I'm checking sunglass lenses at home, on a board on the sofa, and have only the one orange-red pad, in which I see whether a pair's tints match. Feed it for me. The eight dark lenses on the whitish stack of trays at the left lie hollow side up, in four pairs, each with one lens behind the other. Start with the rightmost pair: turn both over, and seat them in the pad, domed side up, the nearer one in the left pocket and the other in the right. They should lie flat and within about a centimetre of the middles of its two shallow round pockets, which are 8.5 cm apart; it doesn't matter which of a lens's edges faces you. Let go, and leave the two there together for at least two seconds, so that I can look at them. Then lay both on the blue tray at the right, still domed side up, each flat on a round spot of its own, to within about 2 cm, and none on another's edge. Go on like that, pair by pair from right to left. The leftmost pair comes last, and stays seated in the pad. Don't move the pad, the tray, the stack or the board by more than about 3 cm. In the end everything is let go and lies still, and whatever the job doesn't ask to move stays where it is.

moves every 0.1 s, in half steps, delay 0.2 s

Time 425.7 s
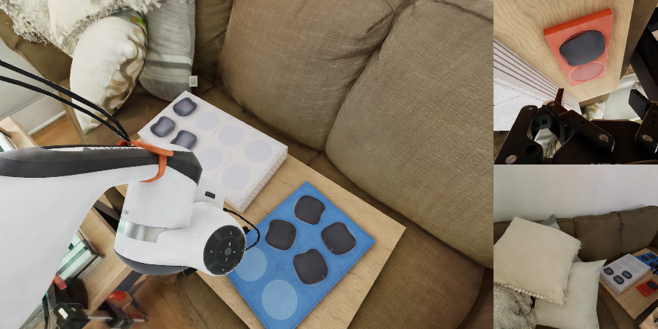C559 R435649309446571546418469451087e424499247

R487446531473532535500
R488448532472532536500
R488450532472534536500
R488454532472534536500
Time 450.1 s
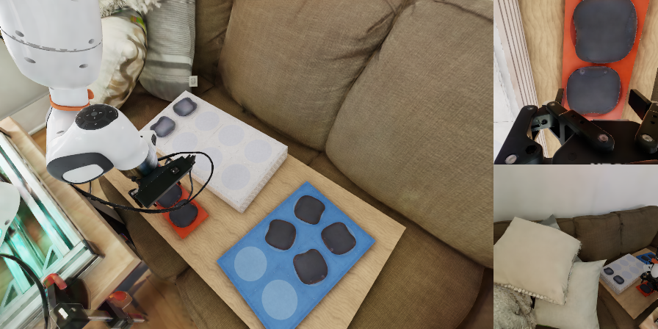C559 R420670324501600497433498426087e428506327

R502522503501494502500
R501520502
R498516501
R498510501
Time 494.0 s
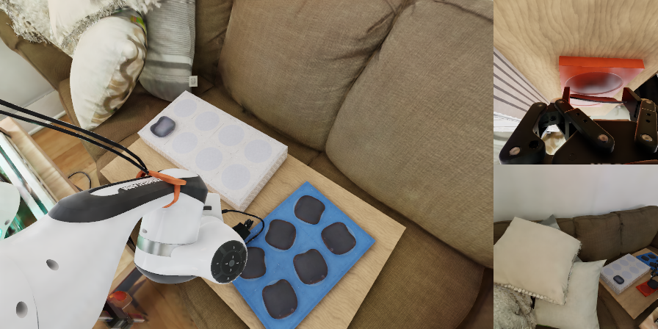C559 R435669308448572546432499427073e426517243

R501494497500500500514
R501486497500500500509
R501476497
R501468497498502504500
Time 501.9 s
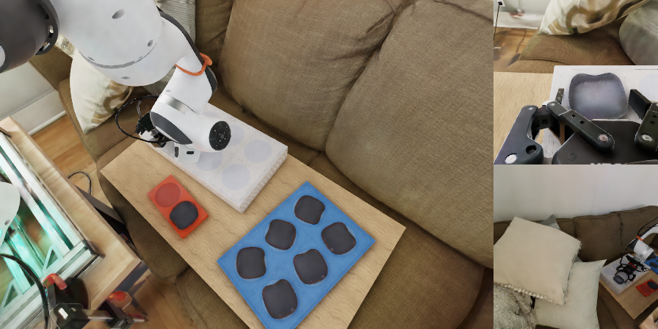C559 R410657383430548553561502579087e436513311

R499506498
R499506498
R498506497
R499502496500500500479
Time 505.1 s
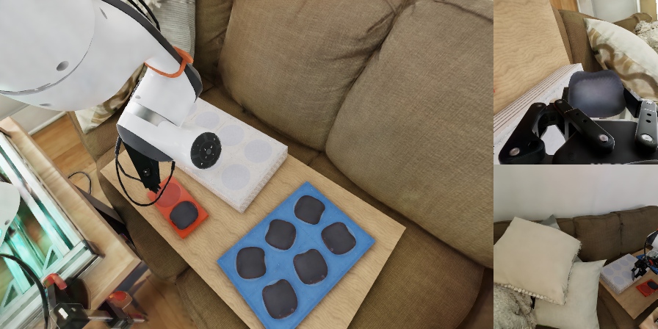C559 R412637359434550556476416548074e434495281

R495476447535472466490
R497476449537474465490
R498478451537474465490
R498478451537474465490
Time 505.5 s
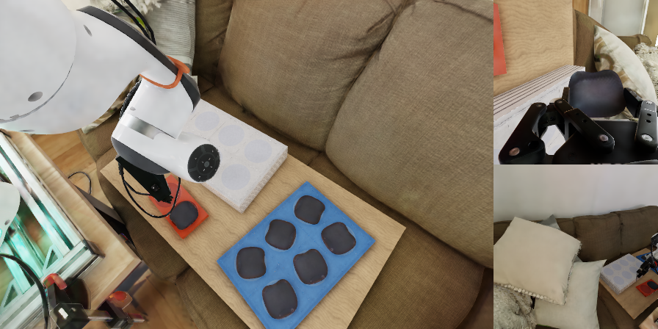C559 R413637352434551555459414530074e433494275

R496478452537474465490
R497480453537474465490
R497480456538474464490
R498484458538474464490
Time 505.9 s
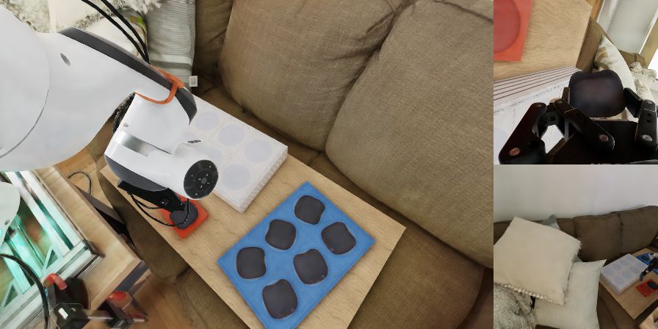C559 R413637344435552556442419508074e432494268

R498488462540474466490
R497496468540474466490
R496502473540474466490
R495508479540474466490
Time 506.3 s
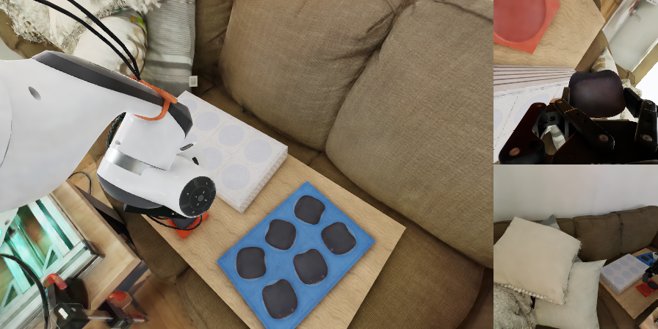C559 R414638337437554556429431485074e429495261

R498512482540474466490
R500516486540474466490
R503520486540474466490
R506530491541476465490
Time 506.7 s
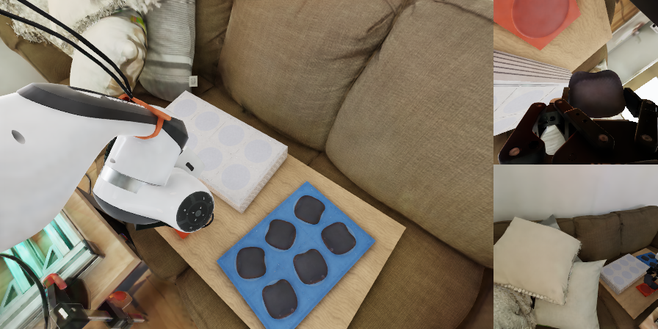C559 R413641332437554556423448463074e428498254

R508538494541476465490
R507544500538478467490e493562461
R508546504535480469490e496562469
R506542505529482475490
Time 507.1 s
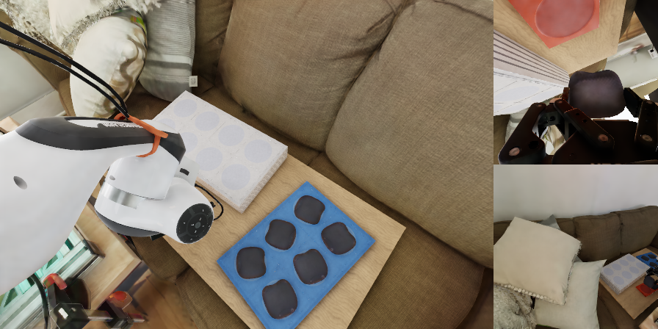C559 R413648330439555557422473443074e427505249

R505528507522488483490
R506522505519490485490
R507518503517492486490
R507516503515494487490
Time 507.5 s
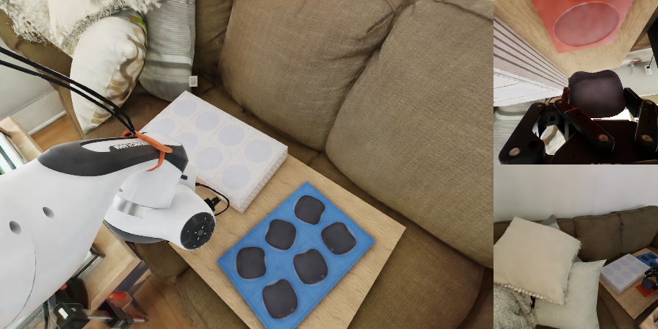C559 R413653330439555558425485435074e427511247

R506516501515494487490
R506512501512496489490
R506510501512496489490
R506510501512496489490
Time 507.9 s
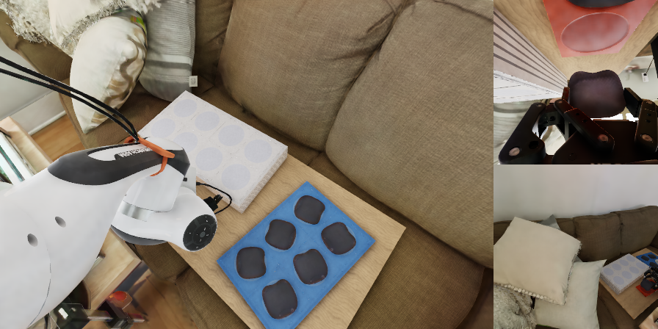C559 R413656330440555558427492432074e427514247

R506506501512496492490
R506504501510498493490e482522471
R504500502507500495490e482516471
R504496502506502498490
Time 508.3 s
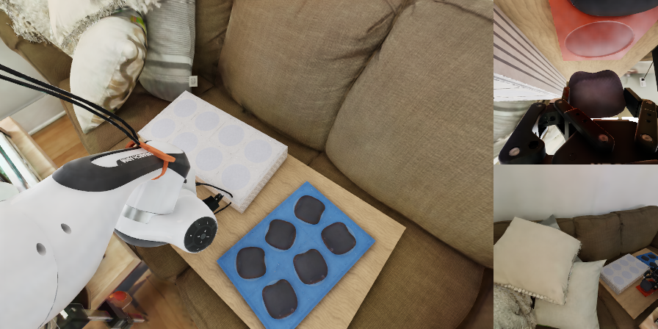C559 R413658330440555558429497430074e427516246

R506492505504504499490
R510490508
R508488509
R506490505
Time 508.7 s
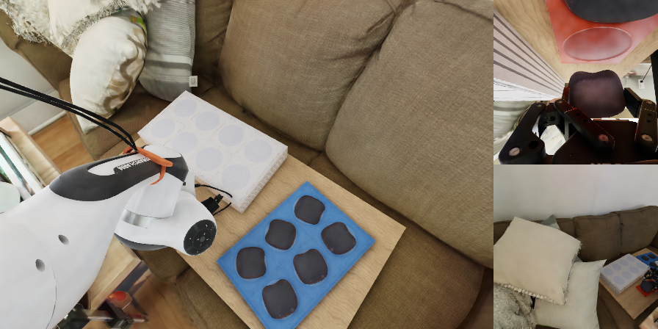C559 R414658330441555559429498430074e426518244

R501492504
R497496502
R494496502
R494498499
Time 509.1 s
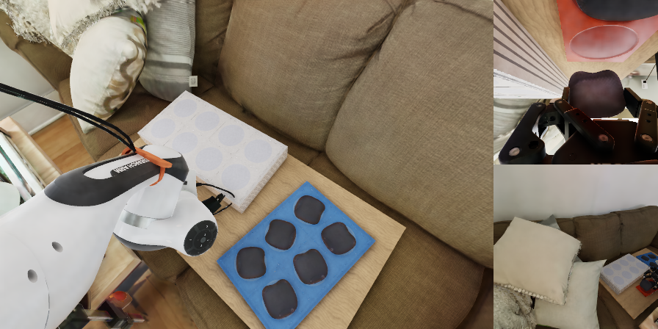C559 R415658331442555560428499431074e425518243

R494498499
R496496498
R496496498
R496498498
R498498497
R498498497
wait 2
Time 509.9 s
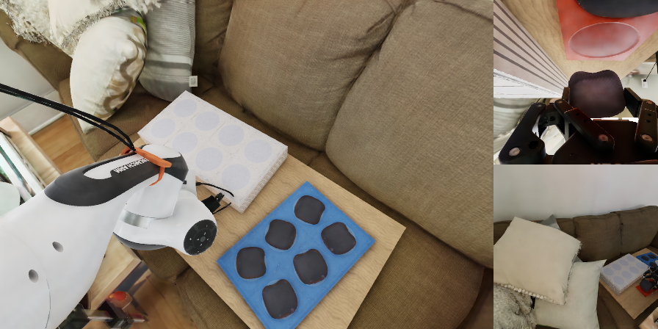C559 R414658331441554560428499431074e425518243

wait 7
R501506497
R501512497
R502524499
R502536499
R506546501
R508556504e503556505
R511560505501500497490e505558507
R514562503498500497490
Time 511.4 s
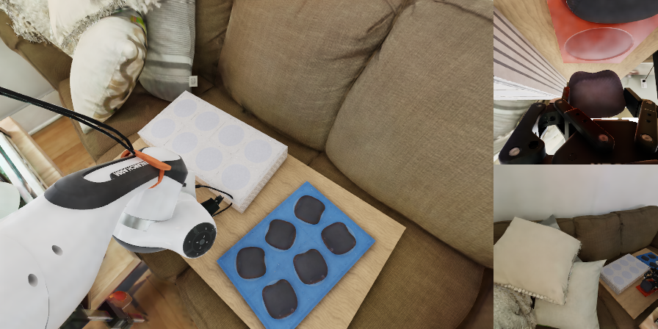C559 R414660329441555560428498431074e425519242

R516560499495500493490
R520558494493500493490
R525562490489500488490
R529568485487500485490
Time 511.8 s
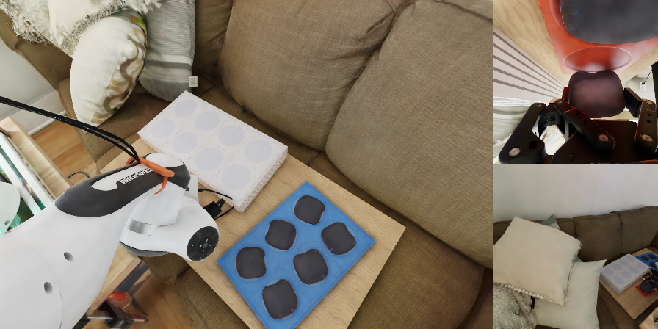C559 R414663329441555559428498430074e425522242

R529570485486500483490
R532576480482500481490
R533580477480500478490
R535584476479500473490
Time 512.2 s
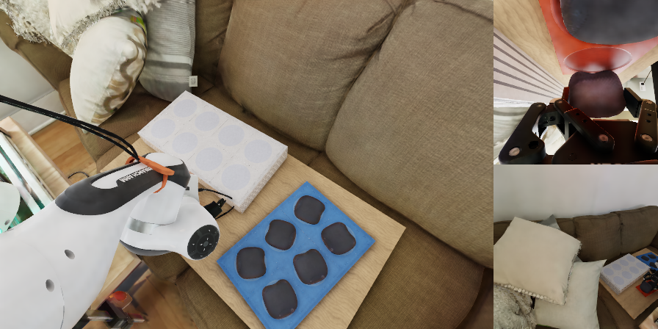C559 R415663328441556558429497430074e425522243

R533584477480500475490
R528582481480500475490
R523578484480500475490
R516568491484500480490
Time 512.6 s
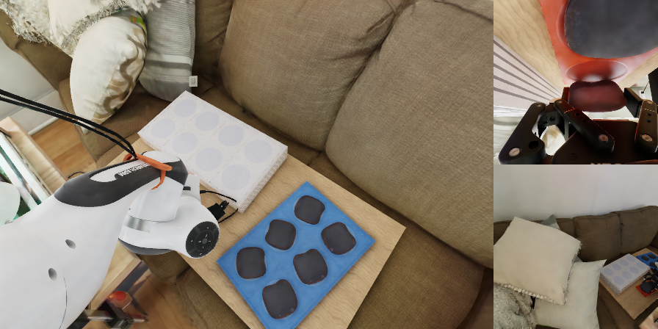C559 R418667325445564554428498430075e427521245

R509554496488500486490
R506544501492500488490
R504538502494500492490
R504536502494500492490
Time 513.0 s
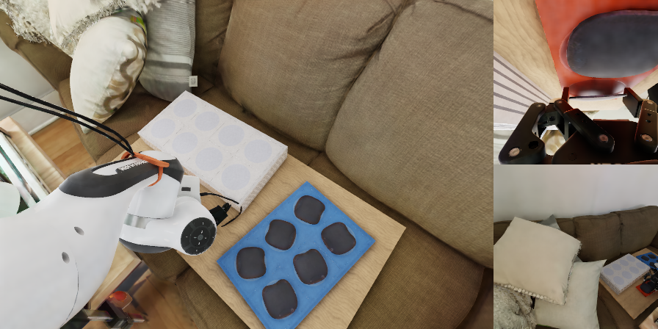C559 R420671324449569551428498430075e428521247

R504534502495500493490
R504534502495500493490
R504534502495500493490
R504534502495500493490
R502518499495500493514
R501502497495500493513
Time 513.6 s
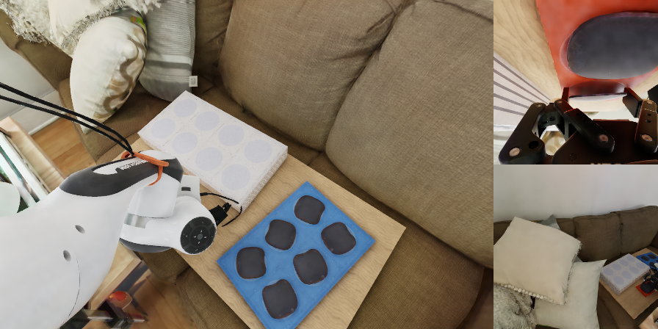C559 R420671324449569551428498430075e428521247

R501494497495500493513
R501486497495500493508
R502480496493500493500
R503476498492502491500
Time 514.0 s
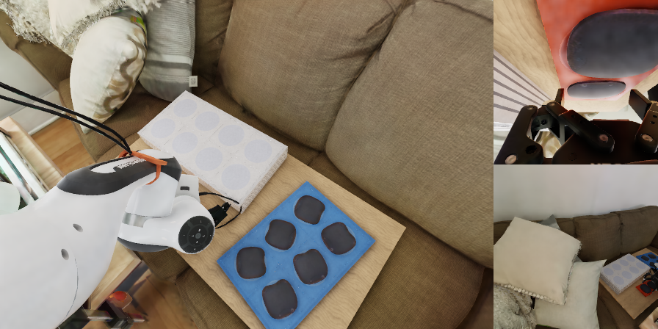C559 R419670324449570551428499430087e428519247

R503462501485502486500
R502452503479500480500
R501440504472500473500
R499434506466498468500
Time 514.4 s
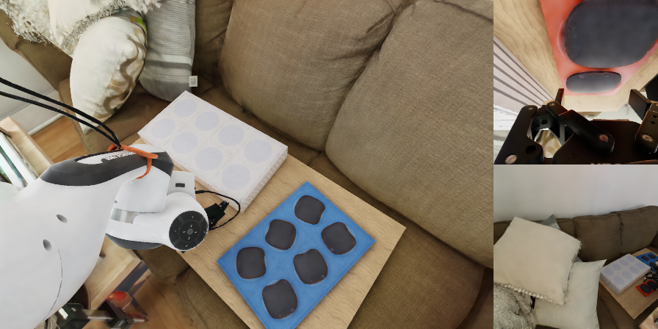C559 R420666324455576547427500431087e429511251

R497434499459496465500
R495438493455496463500
R499438491454496461500
R502438492455498458500
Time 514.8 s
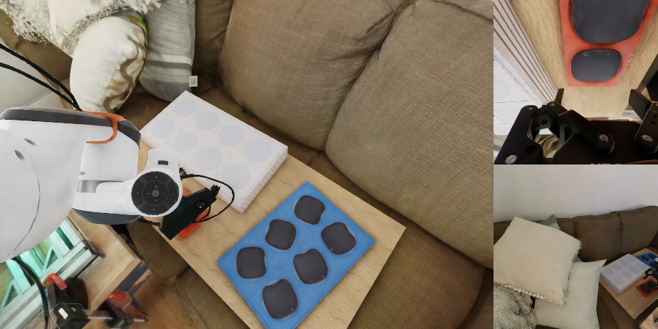C559 R419659325466587536427500431087e431499264

R506438491455500458500
R509438492455500456500
R513442491461500461500
R515448494466500465500
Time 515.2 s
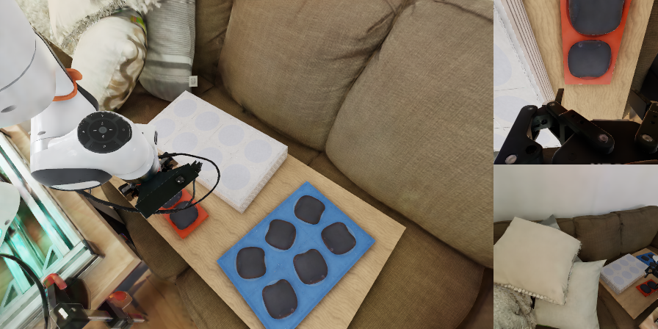C559 R417650325485598513428498430087e428485296

R519458492476502473500
R522468490483502478500
R523480487489504483500
R523486487494504487500
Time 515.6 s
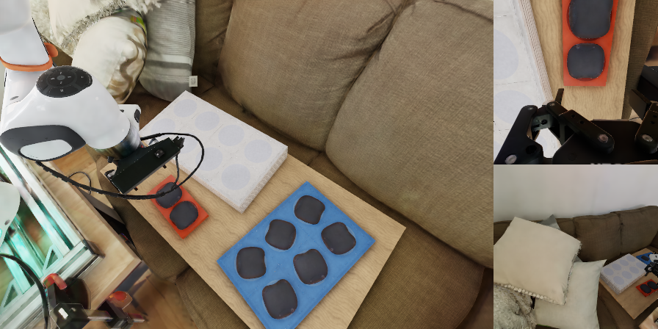C559 R417645326495600501429497430087e421478315

R521492488496504491500
R520494491499502491500
R520494494499502491500
R519496496499502491500
